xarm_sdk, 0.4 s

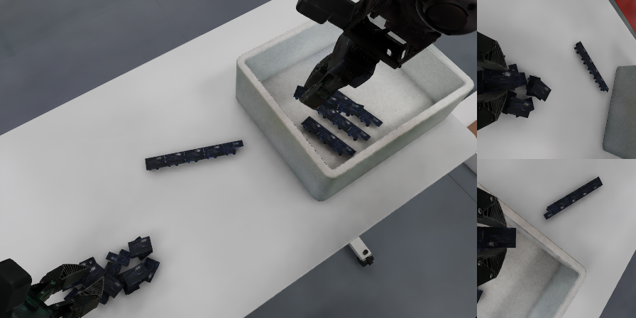R 501 -308 169, 34 25 -91, 59 -80 0, 26. L 447 170 70, 26 -68 -68, -93 -36 0, 26. Camera 172 55 834, 38 -25 -89, -55 -84 0
right.set_servo_cartesian([500.9, -307.7, 169.3, -180.0, -24.8, 36.5])
right.set_gripper_position(230)
left.set_servo_cartesian([447.1, 169.9, 69.7, 179.8, -47.0, -68.8])
left.set_gripper_position(233)

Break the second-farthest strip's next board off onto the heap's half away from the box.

right.set_servo_cartesian([509.2, -361.7, 166.7, -180.3, -24.8, 29.9])
right.set_gripper_position(0)
left.set_servo_cartesian([438.9, 205.1, 63.1, 179.9, -47.0, -61.6])
left.set_gripper_position(0)
